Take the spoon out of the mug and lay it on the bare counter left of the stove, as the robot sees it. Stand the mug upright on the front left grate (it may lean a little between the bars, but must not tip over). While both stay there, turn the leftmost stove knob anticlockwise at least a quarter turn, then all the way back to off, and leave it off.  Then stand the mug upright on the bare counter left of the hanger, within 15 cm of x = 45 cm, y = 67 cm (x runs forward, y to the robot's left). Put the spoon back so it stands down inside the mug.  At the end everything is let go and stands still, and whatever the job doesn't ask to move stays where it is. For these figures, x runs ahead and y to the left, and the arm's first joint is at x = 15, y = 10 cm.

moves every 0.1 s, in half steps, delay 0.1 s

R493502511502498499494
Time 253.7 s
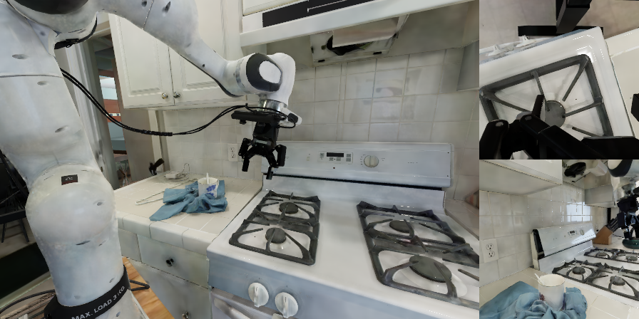C512 R513546387474595485427491568084e433449335

R488502522505494497494
R471506546512488495487
R459508567519482493492
R447508579522478489493
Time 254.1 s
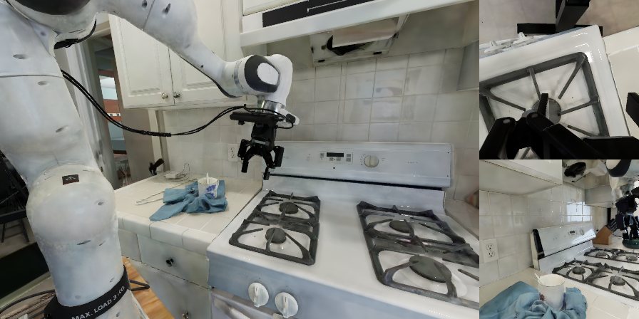C512 R511546391475596486425490565072e433449335

R442506582524476488494
R440504581526476488494
R442502577526476488494
R442504577526476488494
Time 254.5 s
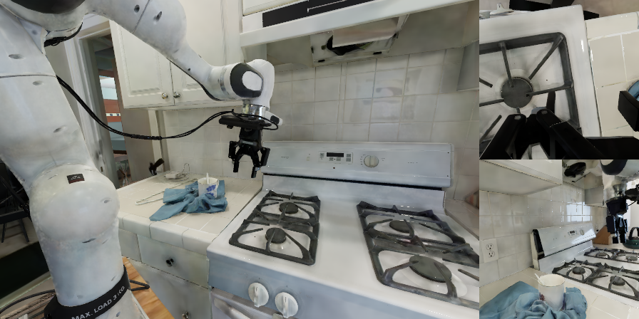C512 R504548404480598493417488555063e430449334

R443504578526476488494
R444504576526476488495
R444506576526476488494
R444506576526474488494
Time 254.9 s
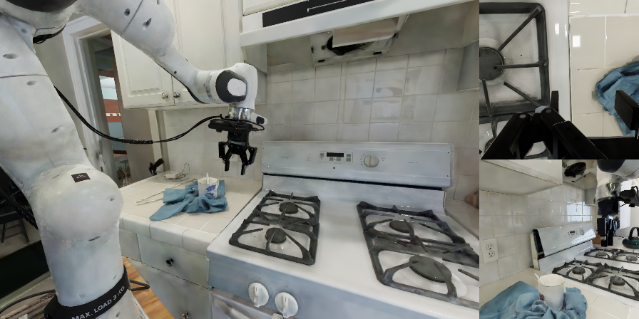C512 R496549417486599502411487543057e426449332

R444504576526476488494
R443504578526476488493
R443504578525476490494
R446504576525476490495
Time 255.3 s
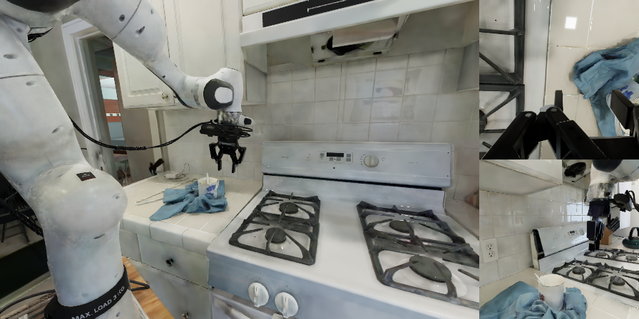C512 R488551429490599511406487530046e425449331

R446504576525474490494
R448504577524474488493
R450504577524476488495
R449506581524476490494
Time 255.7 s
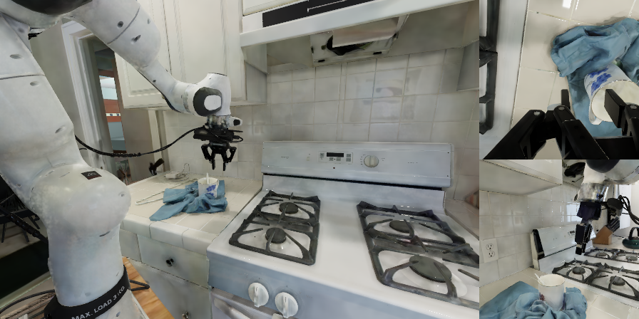C512 R480552441493597522402489517037e424449331

R448510583524476490494
R452512584524476490495
R468510558517482492500
R473510553514484494500
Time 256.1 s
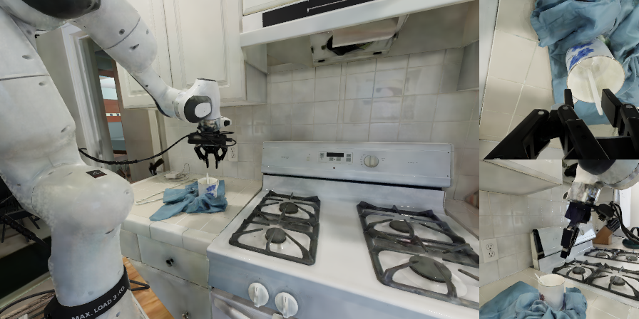C512 R471552453495595531400493505031e425449334

R476506549514484494500
R476504551516486494500
R477504548514486495500
R481504540512488495500
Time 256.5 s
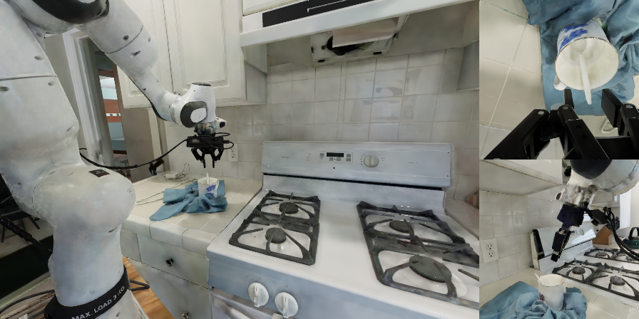C512 R467553460495593537400496497031e426449336

R484504535509490496500
R490502530509492496500
R490500528507494498500
R491500526507494498500
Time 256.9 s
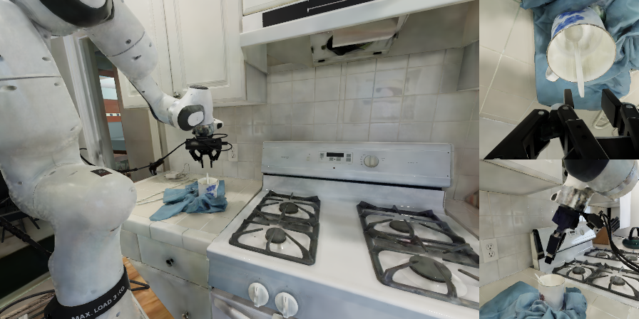C512 R465554463495592540400498492031e427449338

R490498528507494498500
R492498531509494496500
R495498528507494498500
R498498522505496497500
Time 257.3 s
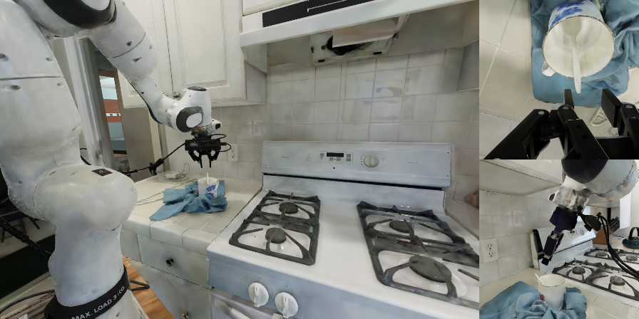C512 R463555466495591542400499490031e427449339

R500496516
R502494517
R502494515
R502494515
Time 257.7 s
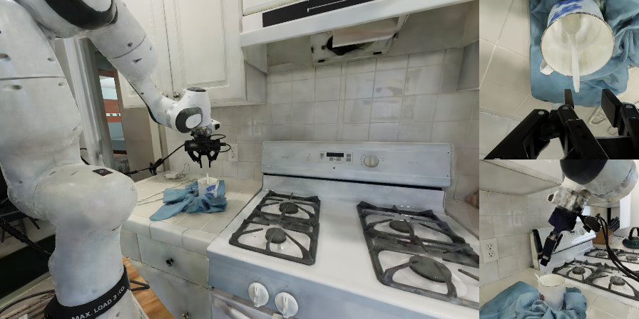C512 R462555466495591542401500489031e427449340

R503496513
R501498511
R502500507
hold
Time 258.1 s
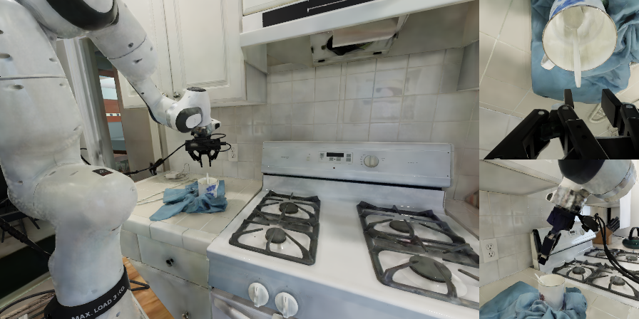C512 R463554468496590543401500489031e427449341

hold
hold
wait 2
R498510506504496501500
R498520514506492502500
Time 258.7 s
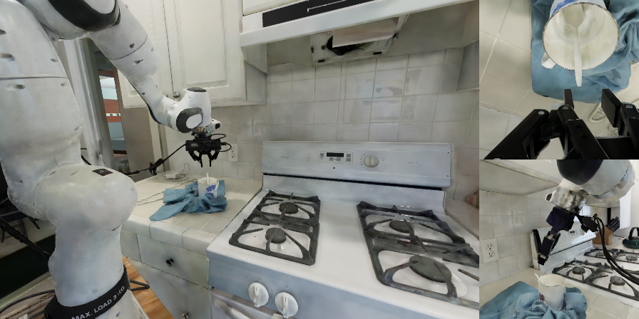C512 R463554468495590544401500489031e428449342

R497538526510488503500
R495550532510488503500
R497550534508488500500
R500546531504492499500
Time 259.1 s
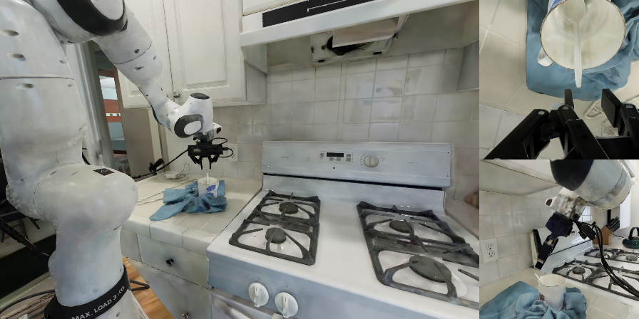C512 R462559471491587548401499483031e429450345

R499536527502494499500
R500528523
R501520521
R500516516
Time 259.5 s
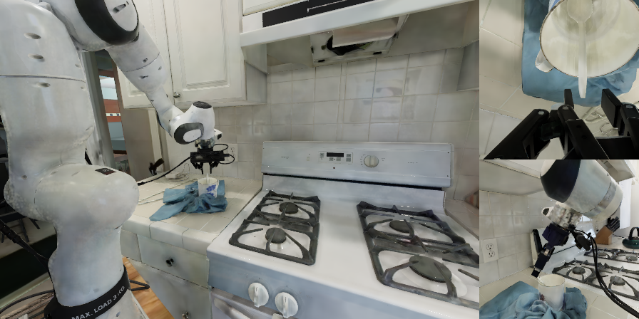C512 R461565475490587548402500480031e431451352

R500514515
R499514512
R499516512
R499512510
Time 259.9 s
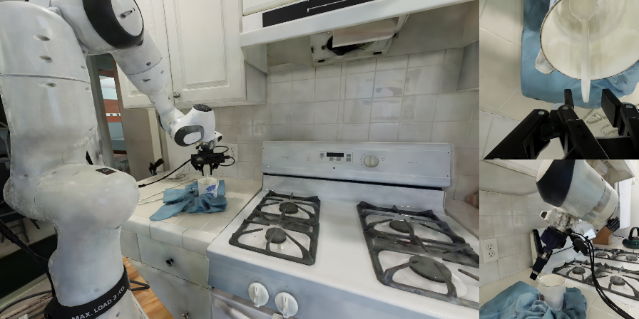C512 R461567476490587549402500480031e432452355

R500508508
R500502506
R498500506
hold
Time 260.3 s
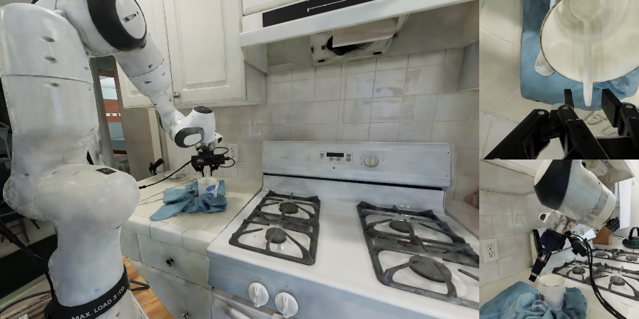C512 R461569477490587549402500480031e432452356

hold
hold
hold
hold
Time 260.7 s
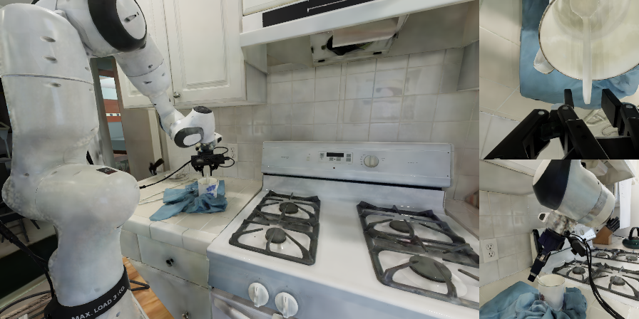C512 R461568478490587549402500480031e432452356

hold
hold
R501500498500500500469
R501500498500500500469
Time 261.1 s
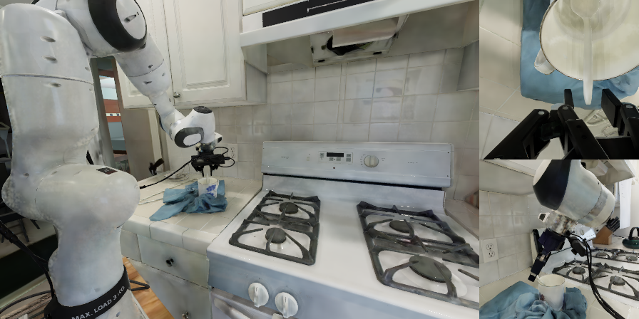C512 R461568478490587549402500480030e432452356

R501500498500500500471
R501500498500500500481
R500500500500500500490
R500500500500500500494
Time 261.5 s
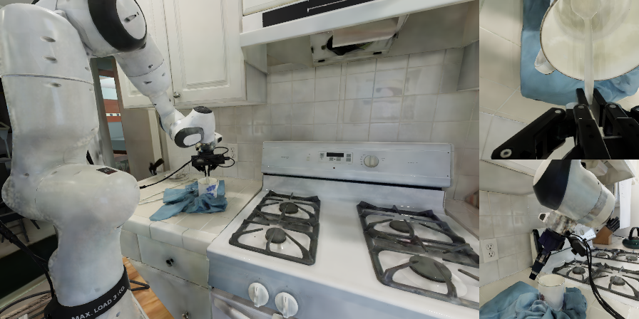C512 R461568478490587549402500480007e432452356

R500500500500500500494
R500500500500500500494
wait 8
R500492500
R499484502
R499454502502500501494
R497428503504500501494
R496390499506500502494
R492362492507500504494
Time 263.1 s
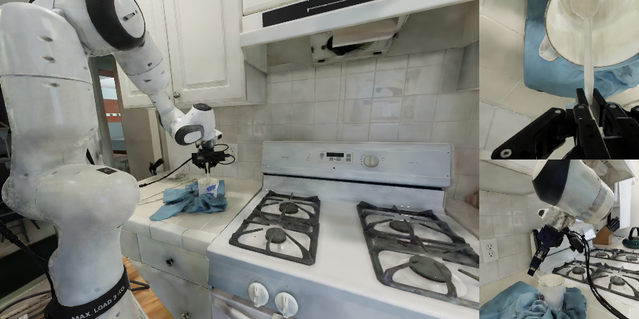C512 R462564480491586551402502480007e431452354

R487354474509500505494
R481356457512500503494
R477404425503496497494
R475454396494494490494
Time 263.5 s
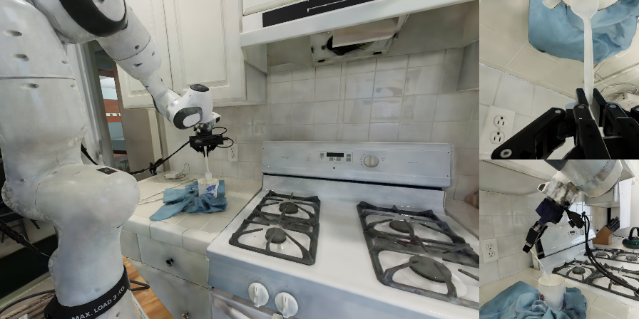C512 R461543481491581558402504480007e428450343

R474494383489494489494
R479528380481492486494
R483550381473492484494
R487560387469490485494
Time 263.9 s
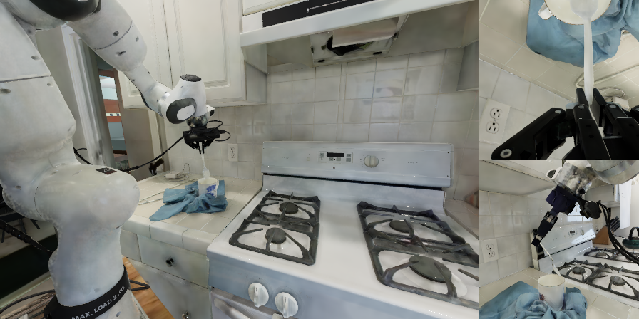C512 R458540470493583556404509475007e424449332

R495566391465490484494
R498568394463490484494
R501570397463492484494
R503570399463492484494
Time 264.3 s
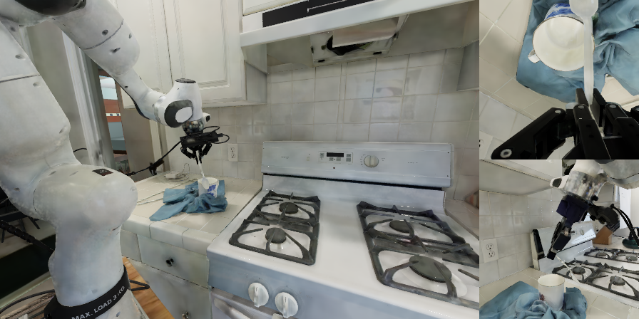C512 R457549458496590543407512466007e422449328

R505570400461492483494
R505570398461492483494
R508570403460492481494
R509572405460492481494
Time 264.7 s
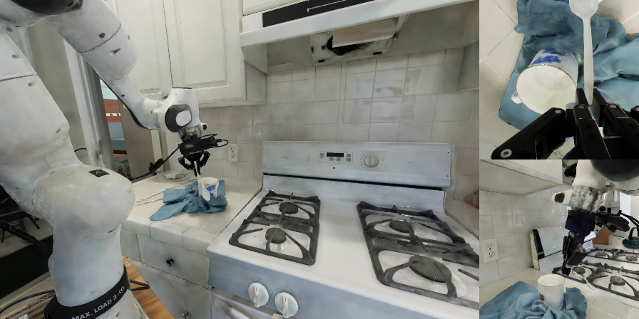C512 R456561445501597525411513456007e420449329

R510578411460494481494
R512582418457494482494
R514588427457496482494
R515592438455496482494
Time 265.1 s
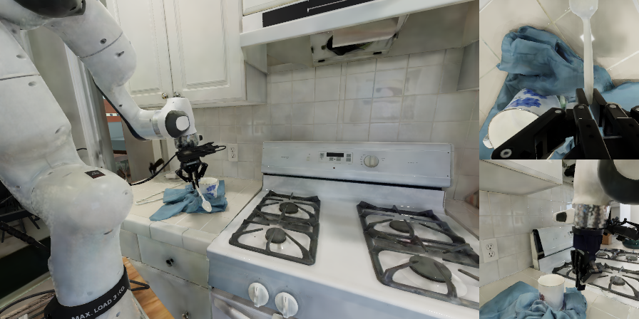C512 R456571436508599510415512449007e420449332

R515568454466498487494
R516562465468500487494
R520552472468500487494
R521548477469500485494
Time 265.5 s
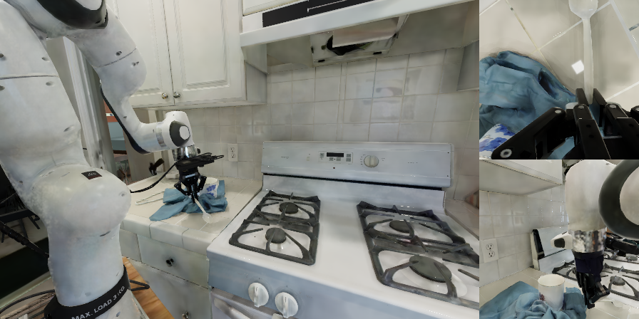C512 R456583430513599494418508444007e423449341

R519534484474502489494
R516530486476502489494
R518526486476502489494
R518522486478502488494
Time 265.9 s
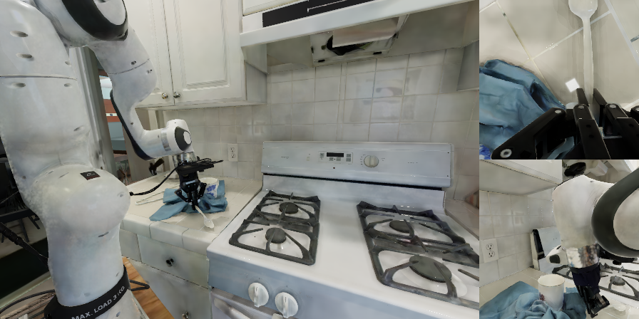C512 R456589428517597484419504441007e427450349

R518520486480504488494
R518518486480504488494
R516516488484504491494
R516522488484504491494
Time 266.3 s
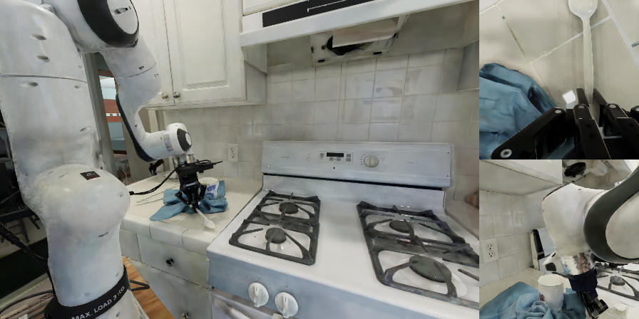C512 R457591427520595477420502440007e430451353

R516526488482502491494
R514528487480502490494
R512528487483502493494
R511526489487504494494
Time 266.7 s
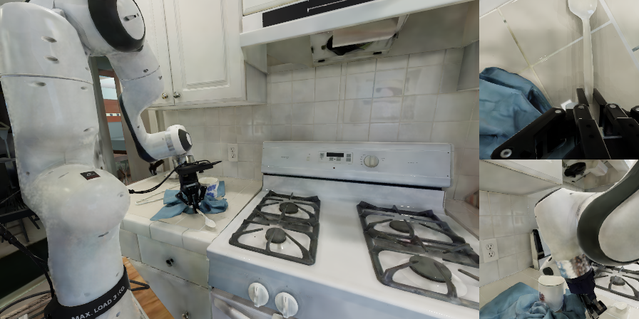C512 R457592427522593472420501440007e431452356

R511522491491504495494
R509522490493504496494
R509522490493504496494
R509522490493504496494
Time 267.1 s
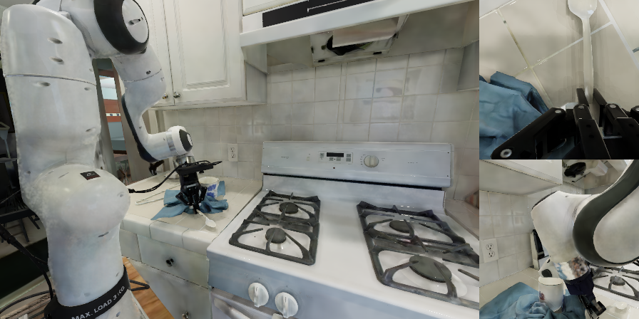C512 R457593427522593470420500440007e432453357

R509520490493504496494
R509520490493502496494
R509514490493502496527
R508508492493502496527
R510486494495502496526
R513462499495504496517
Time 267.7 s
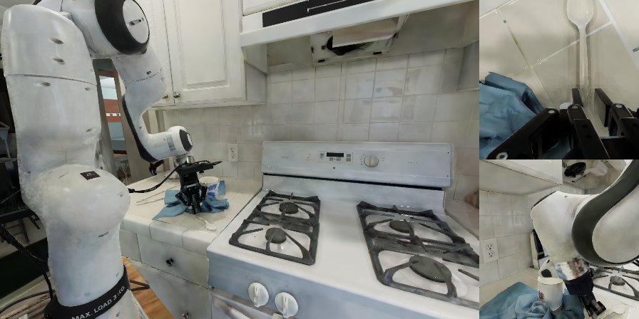C512 R457593427522593470420500440021e432453357

R515426500495504496508
R516394502495504496500
R537380471495516495500
R556378439495526495500
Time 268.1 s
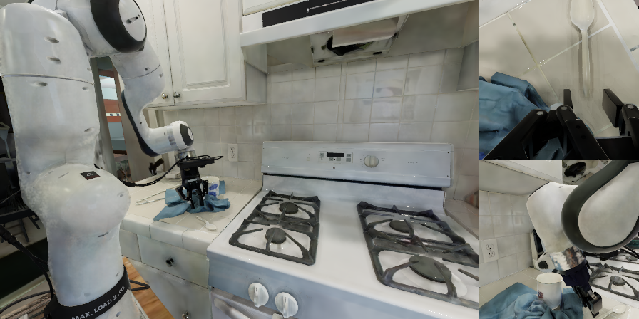C512 R458586429521593469419499441033e431452355

R570408411495534495500
R576436398497536495500
R570464395497536497500
R565482391495536496500
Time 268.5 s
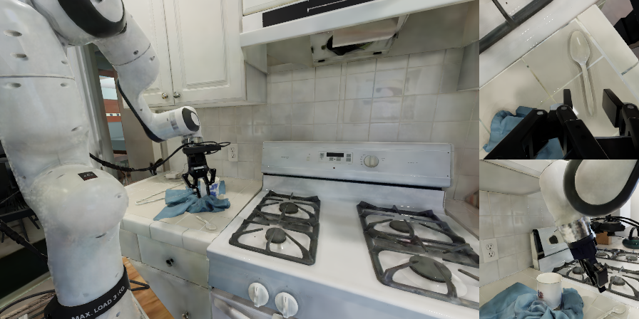C512 R468573422518592466412500453033e427450346

R561490390495534496500
R558492394495534496500
R556496393497536497500
R556498395497536497500
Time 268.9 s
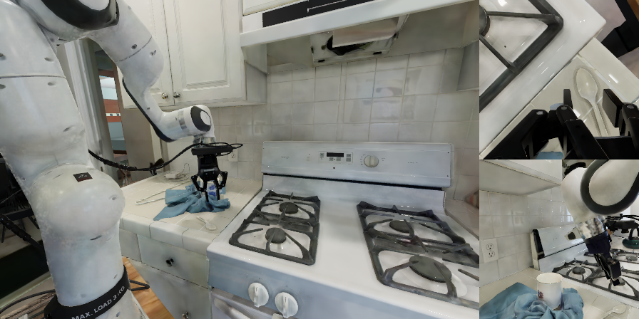C512 R479573409511592463405499469033e427449342

R555500397497536497500
R554502401497536495500
R556504401497534495500
R556506403498534493500
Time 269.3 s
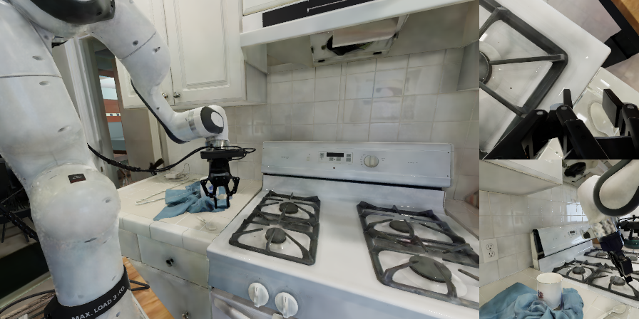C512 R487575398504592461402497483033e427449340

R559508404498534493500
R561508405498532491500
R563510407498532491500
R563514407496532491500
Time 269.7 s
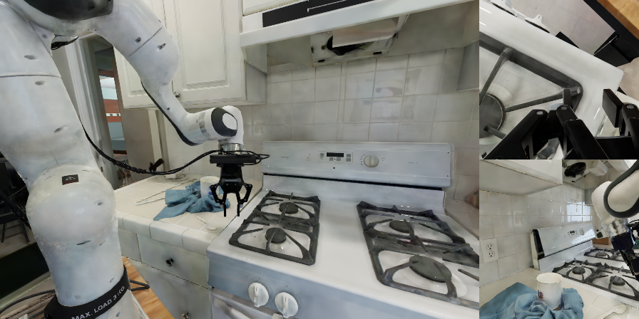C512 R496576385497592461400497500033e430449339

R563518407496532493500
R562522409496530493500
R561530413496528493500
R557532420493524494500
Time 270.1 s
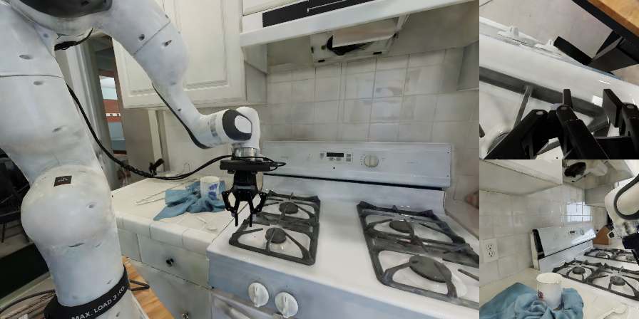C512 R504578375493592462401497513033e432449338

R550532431493522494500
R543528441493518494500
R534516458493514494500
R530514465493510494500
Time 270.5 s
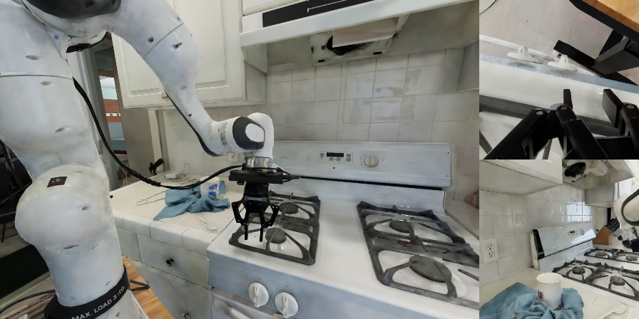C512 R510583367489592463402497522033e437450340

R527512470493508494500
R524514471493508494500
R522514471495508495500
R522512471495508495500
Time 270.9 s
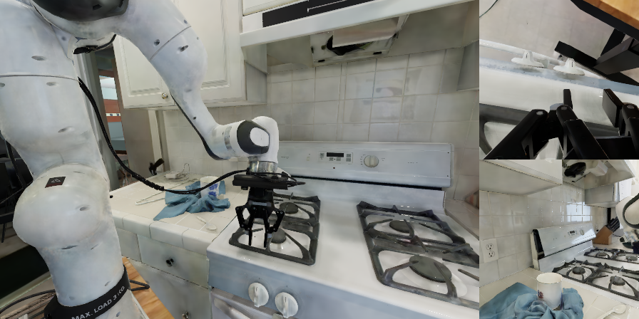C512 R512586364488592463403497524033e439450341

R522508473493506494500
R522508473493506494500
R520508472493506494500
R519508474495506495500
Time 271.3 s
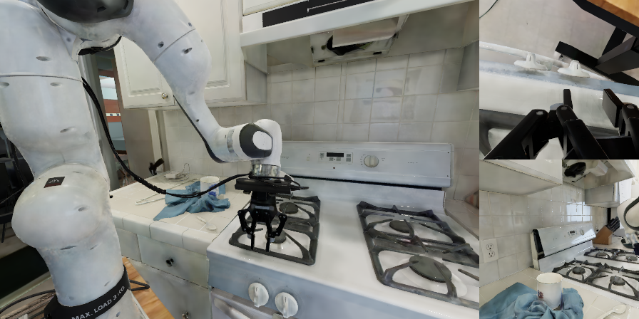C512 R513588363488592463403498525033e441451341

R517504478495504495500
R514502479495504496500
R514498481493504496500
R511498482493504496500
